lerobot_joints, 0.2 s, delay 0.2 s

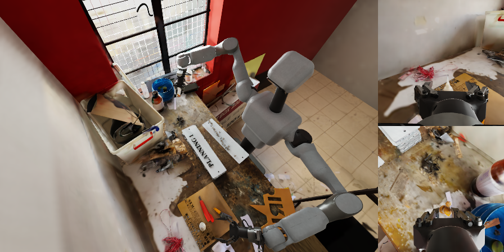R joints -43 -34 -17 81 56 -3 -67, 329 -637 127, 26 17 -95, 75 -65 9, 32. L joints 130 21 -83 -81 -84 6 28, 653 326 149, 71 -57 -42, -63 -78 0, 88. Camera 762 227 1193, -27 -44 -86, -85 53 0
{"right_j1.pos": -42.6, "right_j2.pos": -33.5, "right_j3.pos": -17.2, "right_j4.pos": 81.3, "right_j5.pos": 55.6, "right_j6.pos": -3.2, "right_j7.pos": -66.7, "right_grip.pos": 36, "left_j1.pos": 129.6, "left_j2.pos": 21.0, "left_j3.pos": -83.4, "left_j4.pos": -81.1, "left_j5.pos": -84.3, "left_j6.pos": 6.5, "left_j7.pos": 28.4, "left_grip.pos": 99}

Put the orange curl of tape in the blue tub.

{"right_j1.pos": -34.0, "right_j2.pos": -20.6, "right_j3.pos": -2.5, "right_j4.pos": 61.7, "right_j5.pos": 50.0, "right_j6.pos": -22.5, "right_j7.pos": -79.8, "right_grip.pos": 0, "left_j1.pos": 129.6, "left_j2.pos": 21.0, "left_j3.pos": -83.4, "left_j4.pos": -81.1, "left_j5.pos": -84.3, "left_j6.pos": 6.5, "left_j7.pos": 28.4, "left_grip.pos": 100}
